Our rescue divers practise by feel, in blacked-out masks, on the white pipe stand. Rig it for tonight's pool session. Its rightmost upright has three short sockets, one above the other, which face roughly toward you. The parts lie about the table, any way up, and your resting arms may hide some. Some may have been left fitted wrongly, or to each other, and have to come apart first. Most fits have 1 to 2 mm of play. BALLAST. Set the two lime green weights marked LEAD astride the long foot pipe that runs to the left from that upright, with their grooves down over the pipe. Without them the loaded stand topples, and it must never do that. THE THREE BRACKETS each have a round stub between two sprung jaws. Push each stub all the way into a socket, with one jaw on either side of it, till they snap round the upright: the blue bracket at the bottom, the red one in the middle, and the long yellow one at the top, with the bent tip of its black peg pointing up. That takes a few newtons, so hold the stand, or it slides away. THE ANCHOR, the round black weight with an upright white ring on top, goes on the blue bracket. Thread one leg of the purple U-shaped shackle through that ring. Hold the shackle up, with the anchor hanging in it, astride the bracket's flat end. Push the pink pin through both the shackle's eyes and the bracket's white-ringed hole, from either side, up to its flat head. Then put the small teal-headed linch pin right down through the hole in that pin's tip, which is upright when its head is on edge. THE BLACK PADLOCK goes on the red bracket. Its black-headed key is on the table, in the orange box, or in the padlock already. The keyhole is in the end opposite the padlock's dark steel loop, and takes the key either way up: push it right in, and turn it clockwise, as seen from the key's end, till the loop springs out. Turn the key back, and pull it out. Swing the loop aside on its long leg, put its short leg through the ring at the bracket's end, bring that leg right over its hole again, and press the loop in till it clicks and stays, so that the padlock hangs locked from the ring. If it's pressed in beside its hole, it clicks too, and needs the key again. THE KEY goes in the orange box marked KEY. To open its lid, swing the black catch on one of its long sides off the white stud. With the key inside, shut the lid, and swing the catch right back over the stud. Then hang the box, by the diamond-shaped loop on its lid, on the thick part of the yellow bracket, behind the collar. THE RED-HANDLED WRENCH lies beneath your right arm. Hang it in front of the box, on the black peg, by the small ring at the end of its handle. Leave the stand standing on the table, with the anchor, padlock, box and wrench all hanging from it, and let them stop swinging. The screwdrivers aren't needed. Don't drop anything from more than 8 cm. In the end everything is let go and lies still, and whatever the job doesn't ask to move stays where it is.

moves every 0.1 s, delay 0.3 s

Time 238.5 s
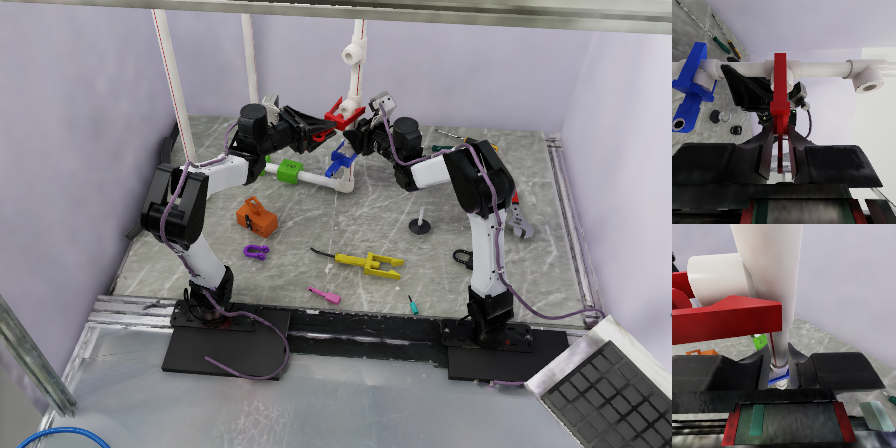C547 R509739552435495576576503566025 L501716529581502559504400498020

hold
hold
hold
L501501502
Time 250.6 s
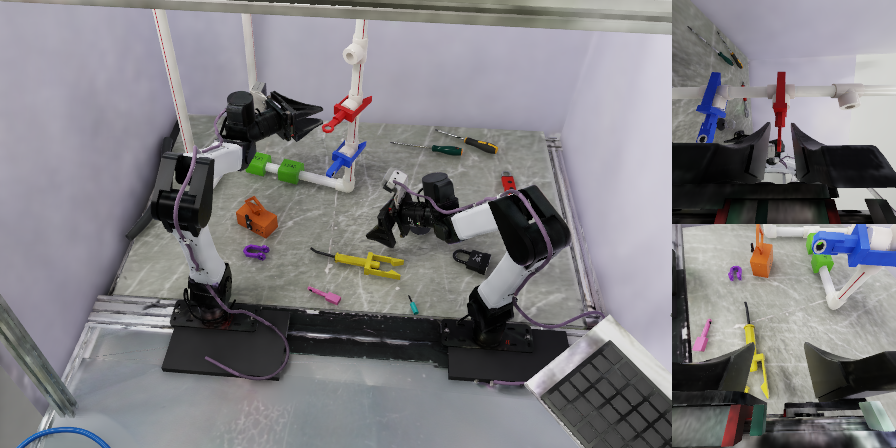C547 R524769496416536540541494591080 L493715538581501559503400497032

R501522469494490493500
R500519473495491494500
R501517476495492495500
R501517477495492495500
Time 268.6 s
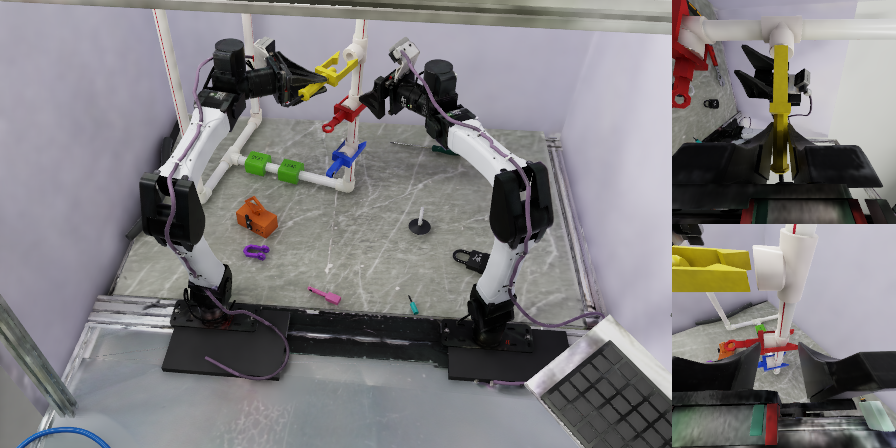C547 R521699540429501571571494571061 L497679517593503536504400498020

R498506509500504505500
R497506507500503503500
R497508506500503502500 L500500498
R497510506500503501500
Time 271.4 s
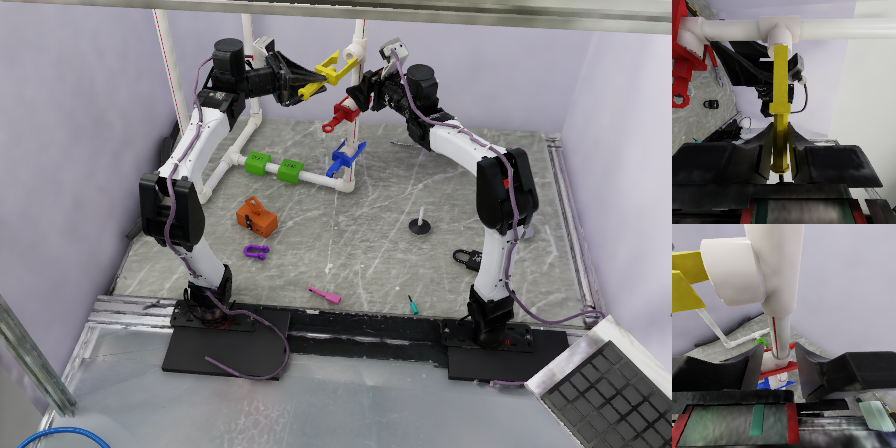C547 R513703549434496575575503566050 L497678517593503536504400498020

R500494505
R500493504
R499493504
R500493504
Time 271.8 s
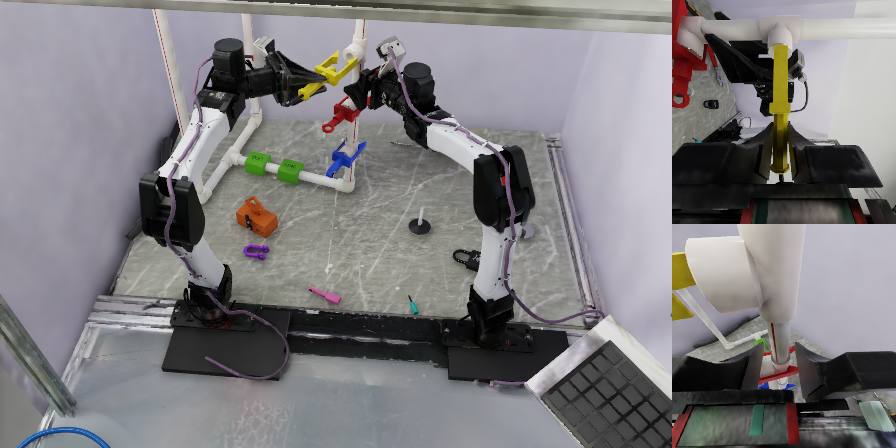C547 R512703550434496575575503566050 L497678517593503536504400498020

R500494503
R500498502
R500502501
R500503501
hold
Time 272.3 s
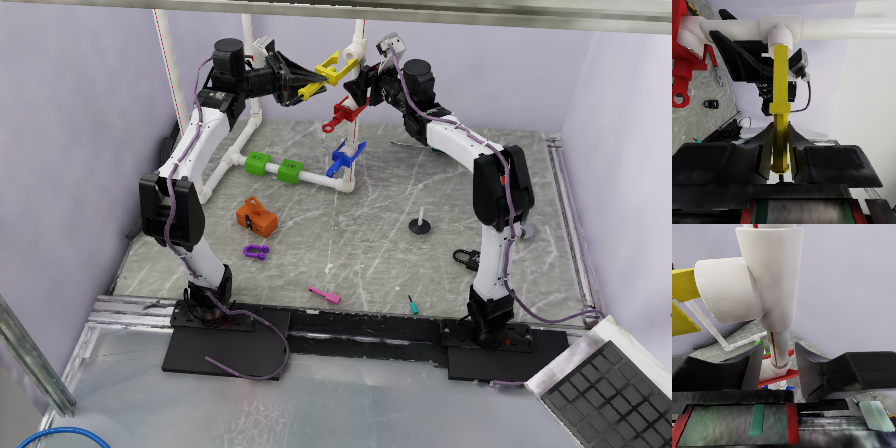C547 R512701551434495575575503566050 L497679517593503536504400498020

hold
hold
hold
R500499500501500500460
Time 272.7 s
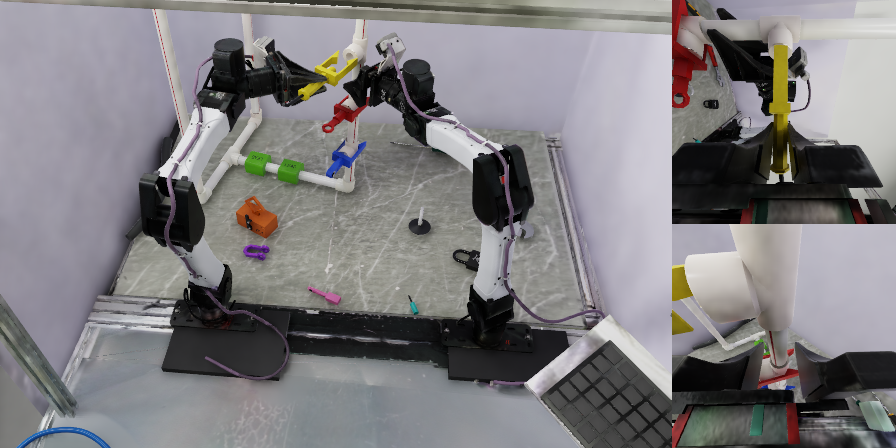C547 R512702551435496575575503566050 L497679517593503536504400498020

R500499500501500500460
R500499500501500500462
R500499500501500500477
R500499500501500500477
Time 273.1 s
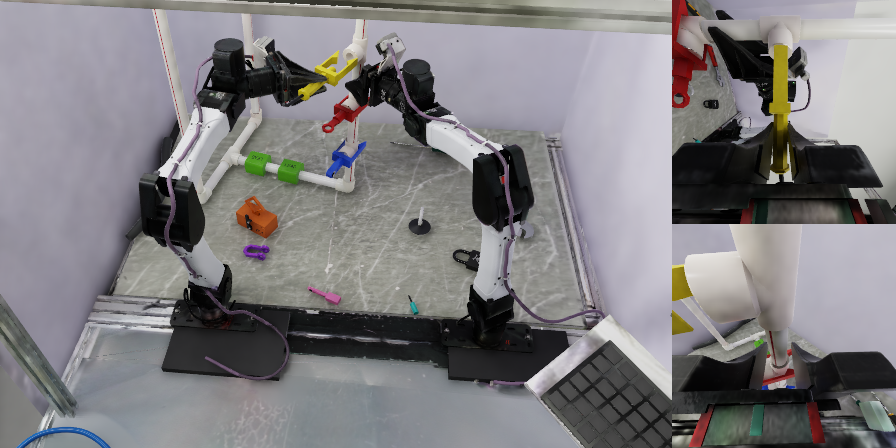C547 R512702551434496575575503566024 L497679517593503536504400498020

R500499500501500500476
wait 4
L501501501
L502501502
L503501503500499501490
L504501505
L504501507
L503500509
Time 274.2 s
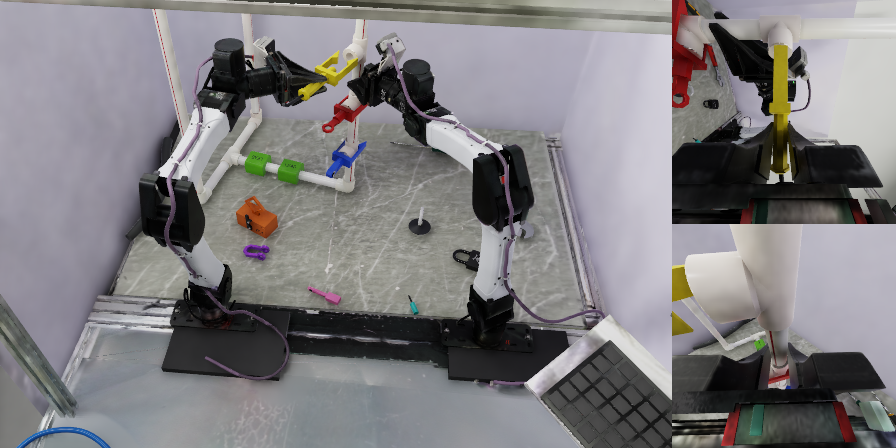C547 R512702551434496575575503566025 L497679517593503535504400498020

L503499511501497501490
L504499512501497501490
L503497510501497501490
L502495509502497501490
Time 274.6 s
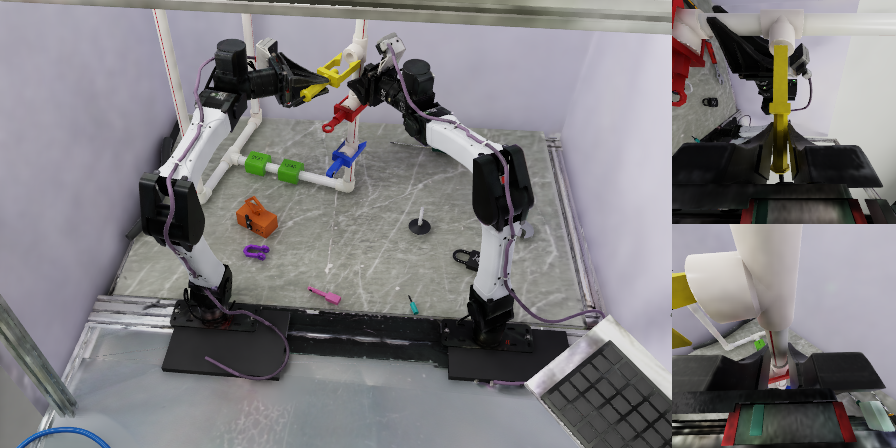C547 R512702551434496575575503566025 L498679516594504535504400499020

L500495508503497501490
L500495507503497500490
L500496507503498500490
L500496507503498500490
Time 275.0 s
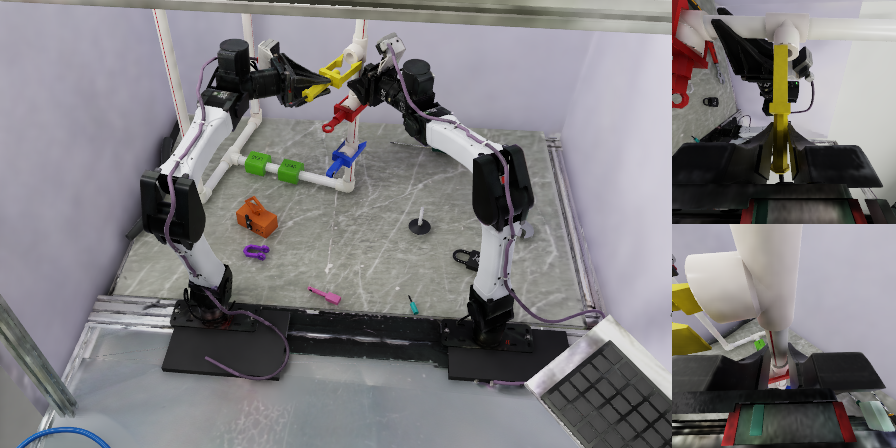C547 R512702551434496575575503566025 L499680517594505535505400501020

L500496506503498500490
L500496505503498500490
L500497505503499500490
L500497504503499500490
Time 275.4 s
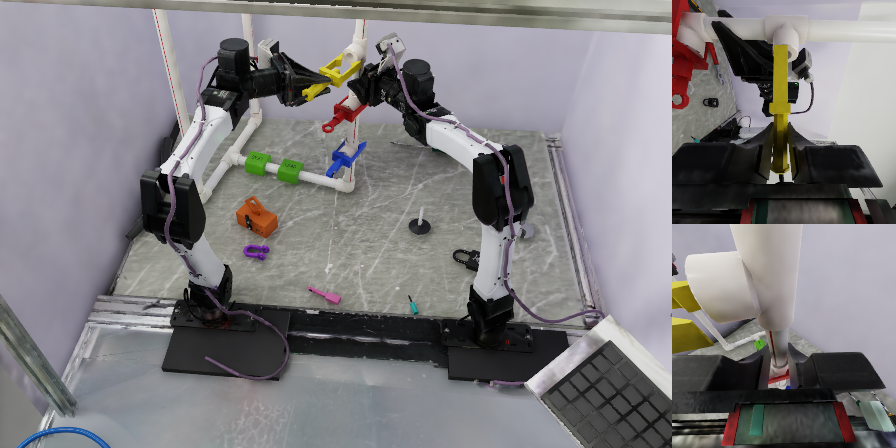C547 R512702551434496575575503566025 L499680518593505535505400501020

L500498504503499500490
L500498504503499500490
L500498504
L500498504
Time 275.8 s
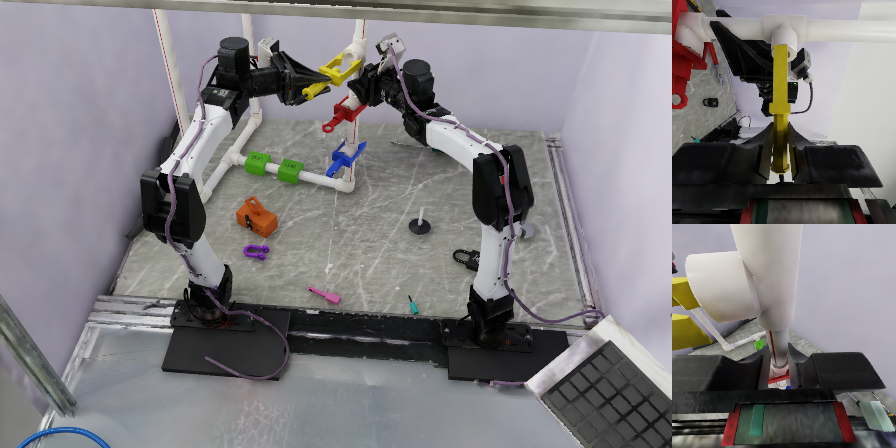C547 R512702551435496575575503566025 L499679518594505535505400501020

L500498504
L500498504
L500498504
L500498504
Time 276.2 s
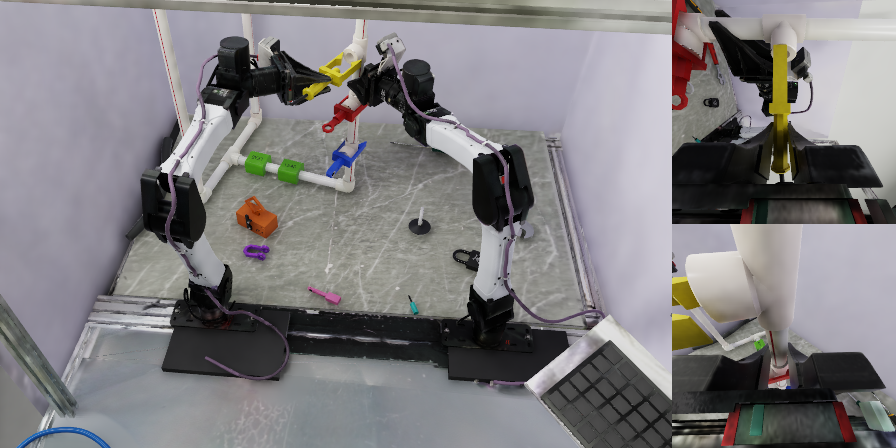C547 R512702551435496576576503566025 L499679518594505534505400500020

L500498504
L500498505
L501498507
L502498508
L503498509
L502498508502497500490
R499500498 L502499507502497500490
R499500498 L501499507502497500490
R499500498 L501499507502497500490
R499500498 L501499507501497500490
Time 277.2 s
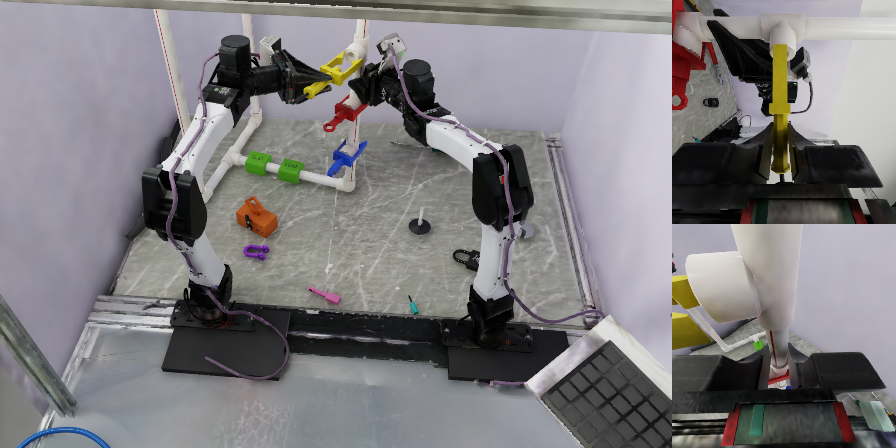C547 R512702552436495576576503565025 L499679518594505534505400500020

R499500498 L501499507501497500490
R499500498 L500499507501497500490
R499500498 L500499507502497500490
R499500498 L500499507502497500490
R499500498 L500499507502497500490
R499500498 L500499507502497500490
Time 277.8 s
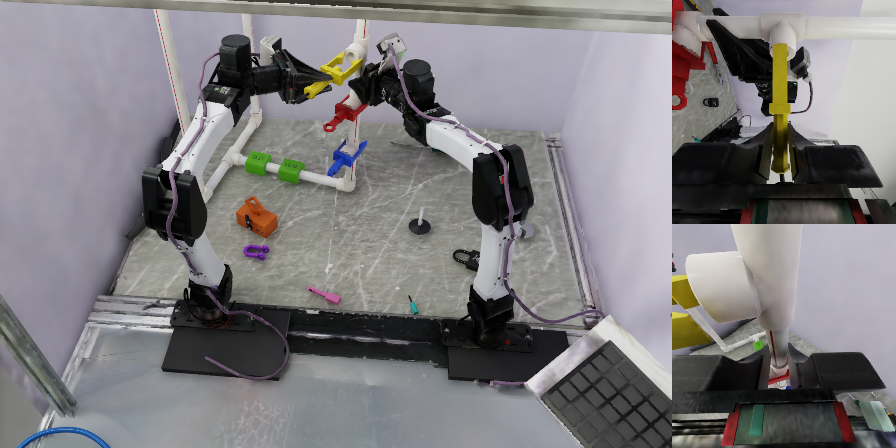C547 R512702552436495576576503565025 L500679518594505533506400500020

R499500498 L500499507502497500490
R499500498 L500499507502497500490
R500500499 L501499508502496500490
R500500500500500500490 L501499509502496500490
L502499510502496500490
L503499511502496500490
L502499511502496500490
L501499512502496499490
L500500512502495499490
L499499511502495499490
L499499511502495499490
L499499511502495499490
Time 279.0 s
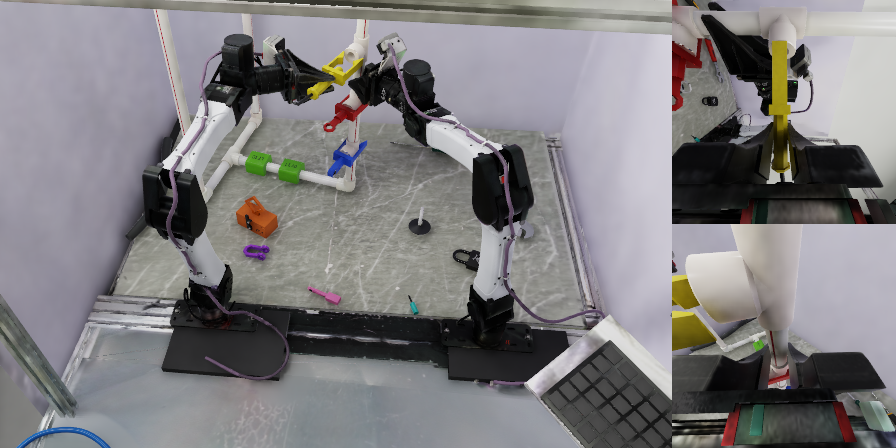C547 R512702552436495576576503565025 L501679518595505532506400500020

L499499511502495499490
L499499511502495499490
L499499512502495499490
L499499512502495499490
L499499511502495499490
L499500511502495499490
L499499511502495499490
L500500513502495499490
L501499514502495499490
L501499515502495499490
L502499516502495499490
L501499516502495499490
L500499516502494499490
L499499516502493500490
L499499517502493500490
L498499517502493500490
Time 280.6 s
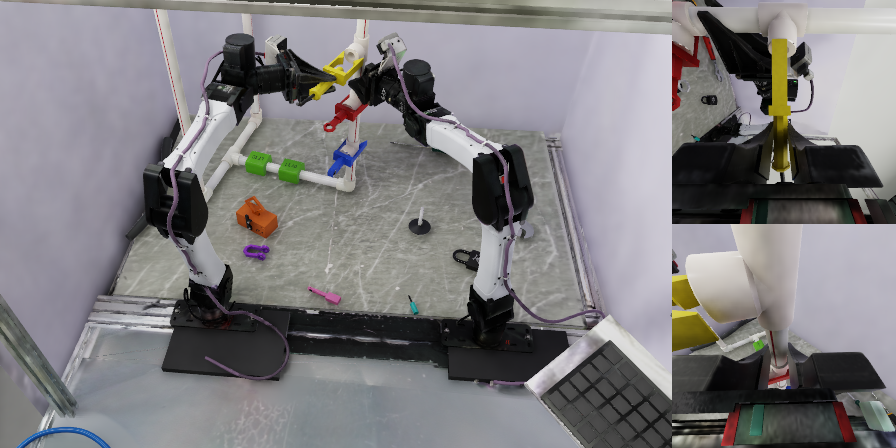C547 R512702552436495576576503565025 L502679517595505530506400500020

L498500517502493499490
L497500517502492499490
L497500517502492500490
L497500517502492500490
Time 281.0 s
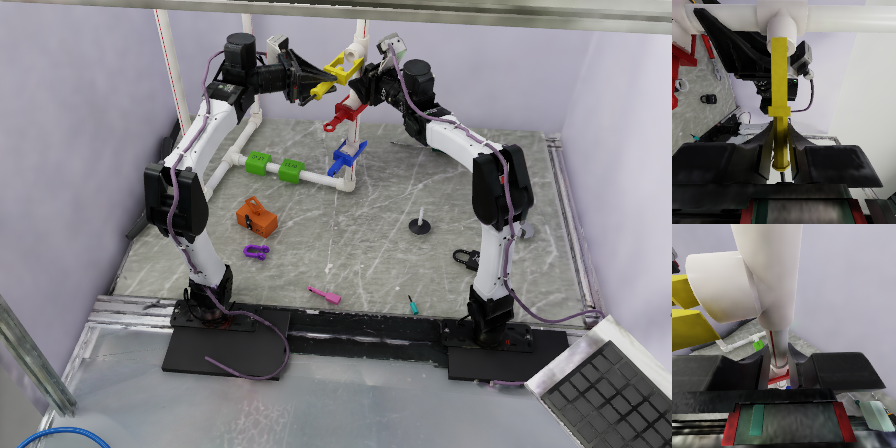C547 R512702552436495576576503565025 L502679517596505529505400500020

L497500517502492500490
L497500517502492500490
L497500517502492500490
L497500517502492499490
L498500518502492499490
L499500519502492500490
L499500520502492500490
L500500521502492500490
L499500521502492499490
L498500521503491499490
L497500522503490499490
L497500522503490500490
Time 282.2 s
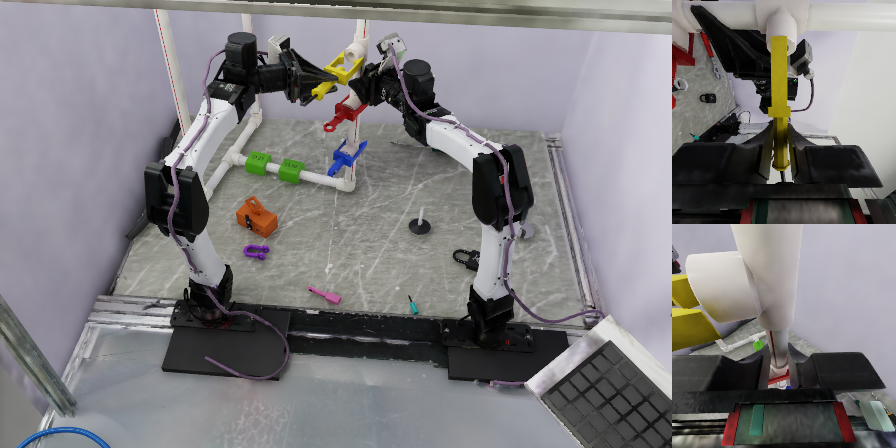C547 R512702552436495576576503565025 L503679517596505528506400501020

L497500522503490500490
L497500522503490499490
L497500522503490499490
L497500522503490499490
L497500522503490499490
L497500522503490500490
L497500522503490500490
L497500522503490499490
L497500522503490499490
L496501510500495500490
L495502506499495500490
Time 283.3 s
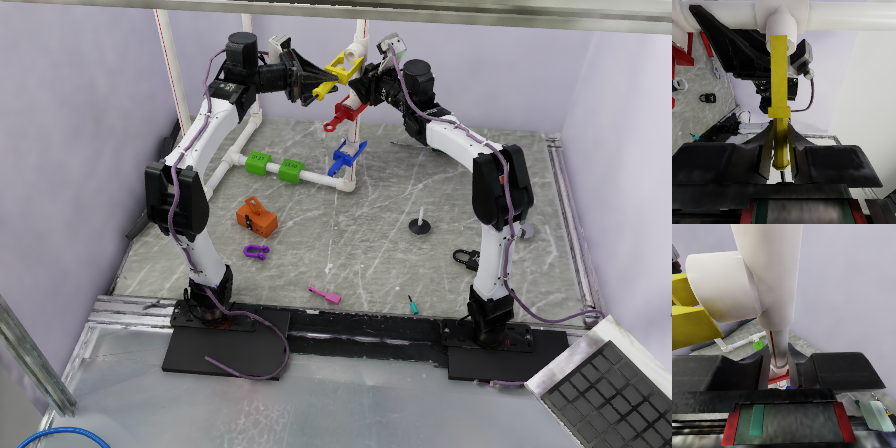C547 R512702552436495576576503565025 L503678520595504532505400498020

L496502505498496500490
L496503504498496500490
L496503503498497500490
L496503503498497500490
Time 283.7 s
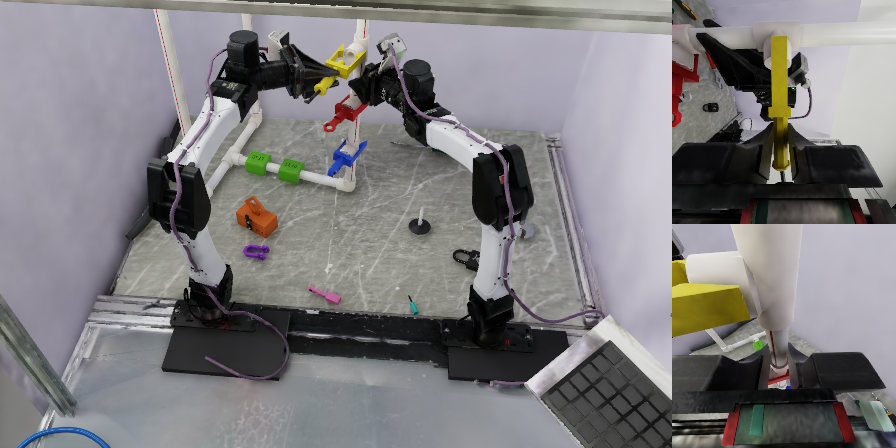C547 R512702552436495576576503565025 L503678522594503533505400496020

L497503502498498500490
L497503500
L497503500
L498503500
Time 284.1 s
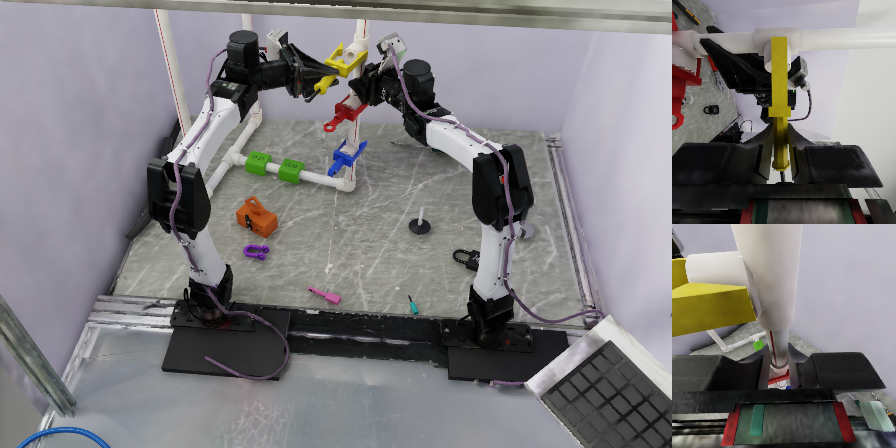C547 R512702552436495576576503565025 L503678523594503535505400496020

L499502499
L499502499
L499502499
L500502499
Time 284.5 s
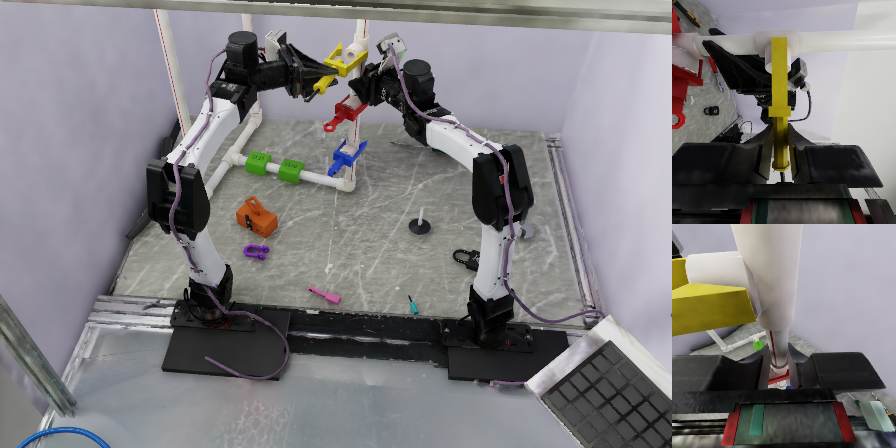C547 R512702552436495576576503565025 L503678523593503536505400496020

L500503498
L501502498
L501502498
L501502497
L501501497
L502501499
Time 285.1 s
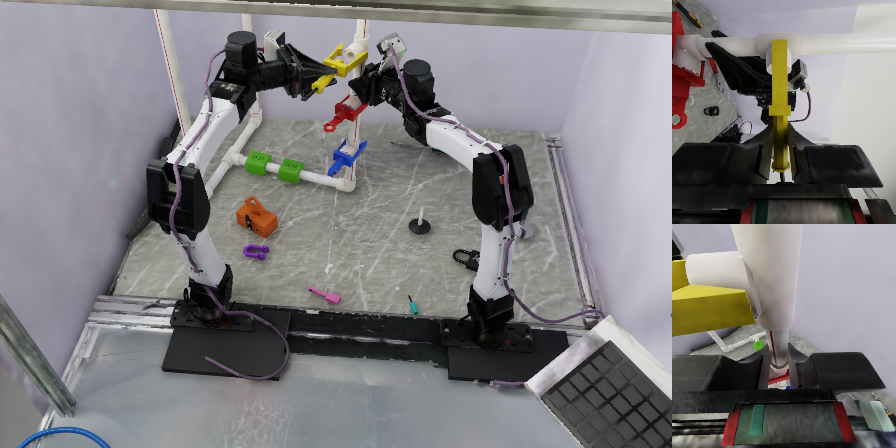C547 R512702552436495576576503565025 L502678523593503537505400497020

L503500500
L503500502
L504499503
L504499503
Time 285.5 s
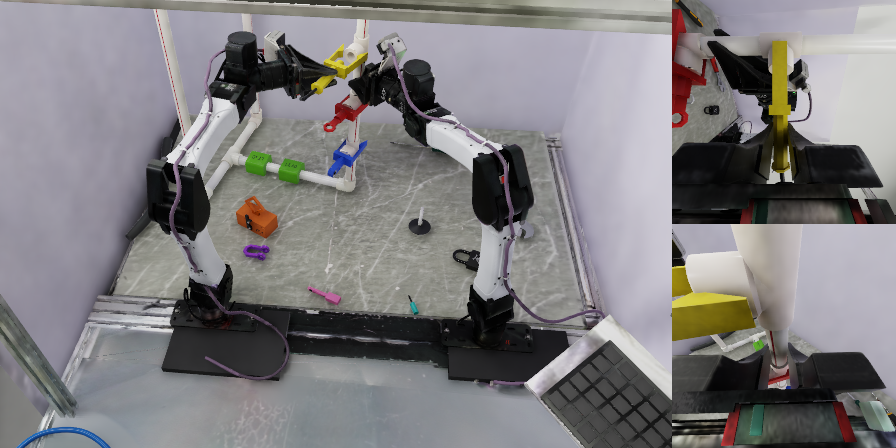C547 R512702552436495576576503565025 L502679523593504537505400498020

L504499503
L504499503
L504499503
L504499502
L503498501
L503497500
L502497498
L502496498
L502496497
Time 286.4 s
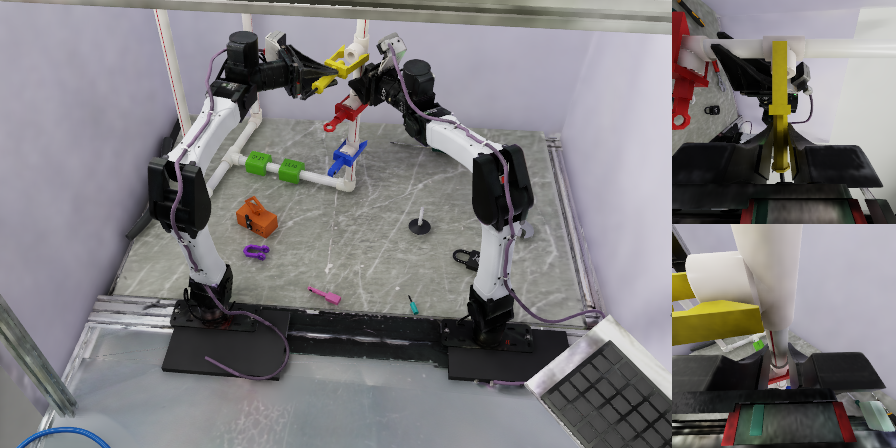C547 R512702552436495576576503565025 L503680525593505537505400499020

L502496497
L501497497
L501497497
L502497499501502499490
L502496501
L502496502501504499490
L502497503501504499490
L502497502501505498490
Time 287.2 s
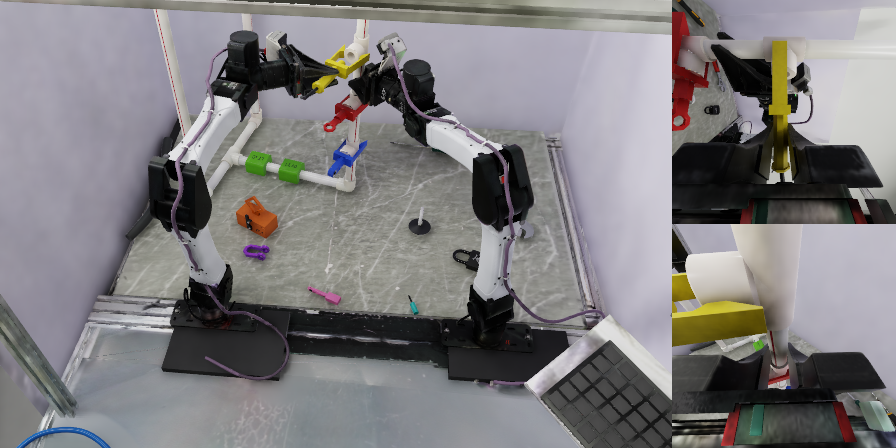C547 R512702552436495576576503565025 L503680525593505536505400499020

L502498502501505498490
L501498501501504498490
L500498500501504499490
L499497499501503499490
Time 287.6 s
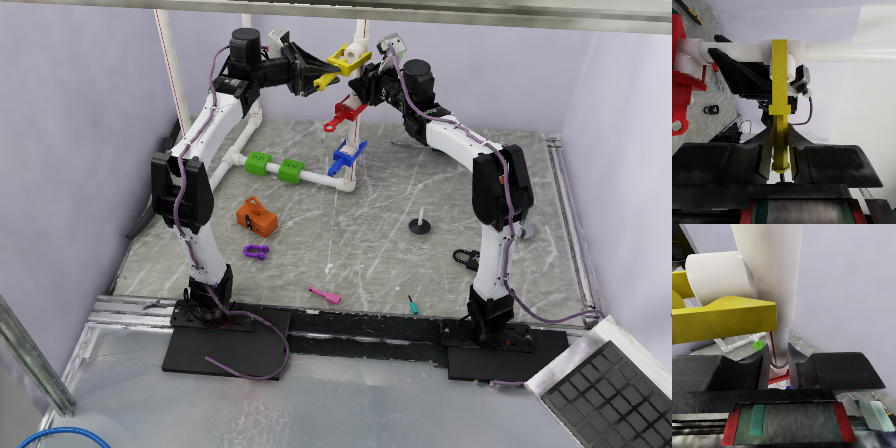C547 R512702552436495576576503565025 L504679526594504534505400499020

L499497498501503499490
L498497498
L498498497
L498498498
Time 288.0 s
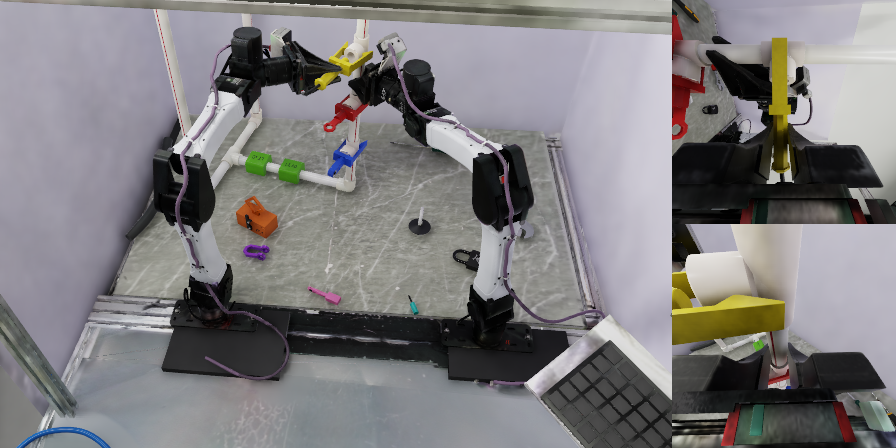C547 R512702552436495576576503565025 L504679527594504533504400499020

L498498498
L499498498
L499498498
L500498497
L500498498
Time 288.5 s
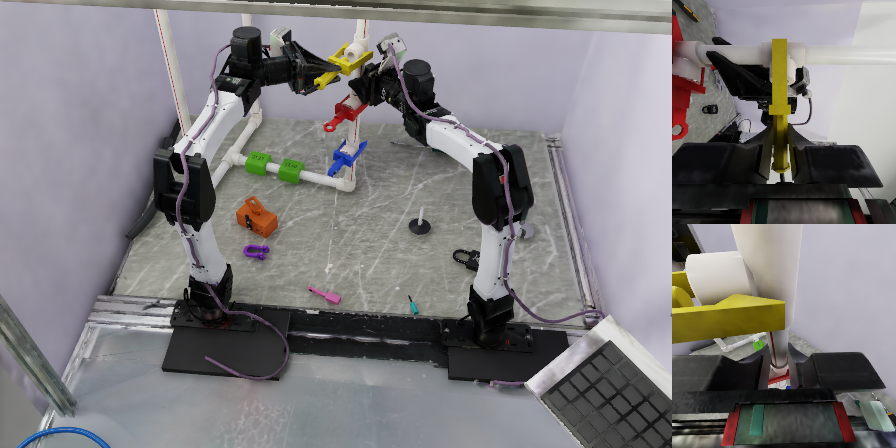C547 R512702552436495576576503565025 L504679527595504532504400499020

L500498498
L501498498
L503498499
L504499501
L504499502
L504498502
L504498502
L504498502
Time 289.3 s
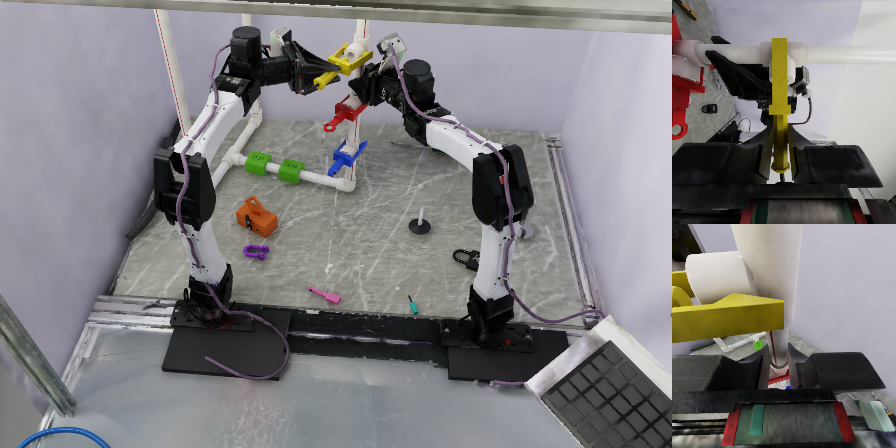C547 R512702552436495576576503565025 L504679527595503531504400499020

L503499502
L503499502
L503499502
L503499501
